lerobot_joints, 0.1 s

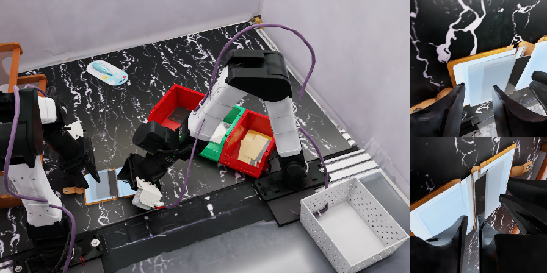R joints 71 106 45 17 -10 -97, 157 117 30, 7 73 -68, 9 67 73, 13. L joints -12 92 46 -44 20 -6, 194 199 23, -6 -34 -94, -9 -93 34, 31. Camera -579 169 964, 63 -24 -74, -36 -93 0
{"right_j1.pos": 71.0, "right_j2.pos": 105.6, "right_j3.pos": 45.0, "right_j4.pos": 16.9, "right_j5.pos": -10.0, "right_j6.pos": -97.3, "right_grip.pos": 15, "left_j1.pos": -12.3, "left_j2.pos": 92.1, "left_j3.pos": 46.5, "left_j4.pos": -44.1, "left_j5.pos": 20.3, "left_j6.pos": -5.6, "left_grip.pos": 37}

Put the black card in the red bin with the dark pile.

{"right_j1.pos": 70.9, "right_j2.pos": 105.8, "right_j3.pos": 45.1, "right_j4.pos": 18.4, "right_j5.pos": -10.1, "right_j6.pos": -98.1, "right_grip.pos": 14, "left_j1.pos": -12.9, "left_j2.pos": 94.6, "left_j3.pos": 45.3, "left_j4.pos": -39.5, "left_j5.pos": 19.6, "left_j6.pos": -6.4, "left_grip.pos": 36}
